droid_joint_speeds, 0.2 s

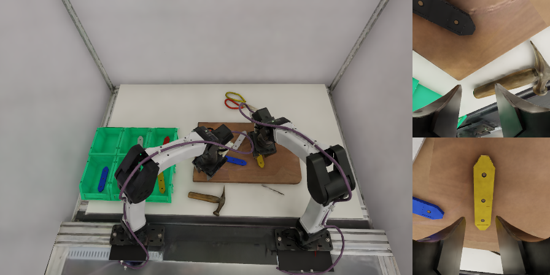R joints 23 102 71 -44 2 11, 322 -170 60, 26 7 -96, 20 -98 -2, 43. L joints -48 109 82 -57 -1 -9, 230 55 72, 8 -5 -100, -63 -78 -1, 45. Camera -153 13 975, 52 4 -85, 3 -100 -3

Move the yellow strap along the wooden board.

[0.02, 0.01, 0.01, -0.02, 0.01, 0.00, 0.51, 0.14, 0.13, 0.16, 0.00, -0.08, -0.61, 0.48]
